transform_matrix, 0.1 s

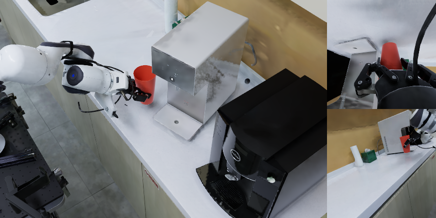R 608 -230 88, 77 -3 -64, 3 100 -1, 71. Camera 79 -1126 1193, 37 53 -76, 82 -57 0
matrix: -0.643 0.026 0.766 0.608 0.010 1.000 -0.026 -0.230 -0.766 -0.009 -0.643 0.088; gripper: 0.071

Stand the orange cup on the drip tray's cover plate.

matrix: -0.642 0.036 0.766 0.577 0.018 0.999 -0.032 -0.251 -0.767 -0.007 -0.642 0.094; gripper: 0.051
